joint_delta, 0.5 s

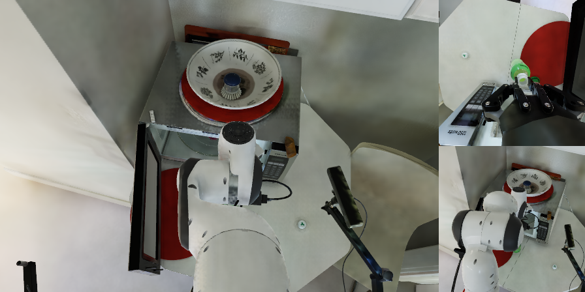R joints 1 9 -11 -127 1 135 0, 535 -91 228, 0 0 -100, 20 98 0, 27. Camera 252 -11 1028, 49 -7 -87, -13 -99 0

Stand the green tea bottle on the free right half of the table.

R460495466490507509461473
